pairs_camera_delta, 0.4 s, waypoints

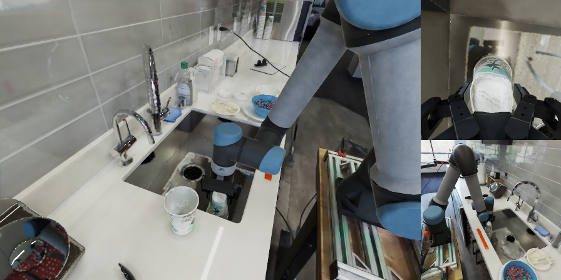R 31 209 725, -5 79 61, -97 -19 16, 61. Camera 532, 5 -79 -61

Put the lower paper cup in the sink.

position x=+1 y=+4 z=+1 rotation rx=+0.0 ry=+0.1 rz=-0.1 grip=+24
